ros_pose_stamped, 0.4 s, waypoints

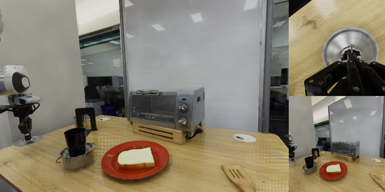R 411 355 62, 0 -1 -100, 58 82 -1, 3. Camera 80 -468 326, 88 45 -14, 45 -89 -6
pose: {position: {x: 0.4110, y: 0.3545, z: 0.0615}, orientation: {x: 0.303, y: 0.953, z: -0.005, w: 0.002}}
gripper: {position: 0.0031}

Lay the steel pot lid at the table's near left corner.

pose: {position: {x: 0.4053, y: 0.3813, z: 0.0387}, orientation: {x: 0.290, y: 0.957, z: -0.003, w: -0.002}}
gripper: {position: 0.0000}
